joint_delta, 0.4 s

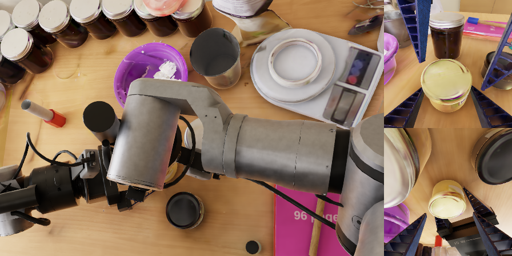R joints -59 -26 68 -101 -52 68 93, 286 88 65, 5 31 -95, -98 17 1, 83. L joints -25 56 -73 -80 10 -35 66, 287 95 17, 32 -88 -34, -94 -34 0, 77. Camera 163 -205 740, 26 30 -92, 9 -95 -28

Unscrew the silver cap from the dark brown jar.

R515341550304565375273513 L506538505454504509499501
